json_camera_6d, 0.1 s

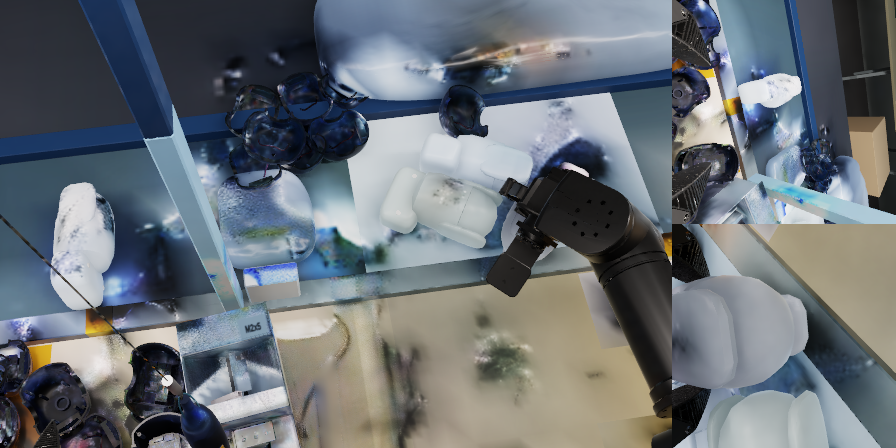R 329 -21 1078, 23 0 97, -83 -53 20, 87. L -361 212 764, 10 -49 87, 99 12 -4, 92. Camera 1014, 0 -43 -90
{"right": {"position": [0.329, -0.021, 1.078], "rotation": [-0.514, 0.848, 0.126, -0.825, -0.530, 0.196], "gripper": 0.087}, "left": {"position": [-0.361, 0.212, 0.764], "rotation": [0.085, -0.863, -0.499, 0.992, 0.122, -0.042], "gripper": 0.092}}

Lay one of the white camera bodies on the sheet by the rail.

{"right": {"position": [0.328, -0.023, 1.073], "rotation": [-0.516, 0.847, 0.126, -0.825, -0.531, 0.194], "gripper": 0.046}, "left": {"position": [-0.361, 0.212, 0.764], "rotation": [0.085, -0.863, -0.499, 0.992, 0.122, -0.042], "gripper": 0.092}}
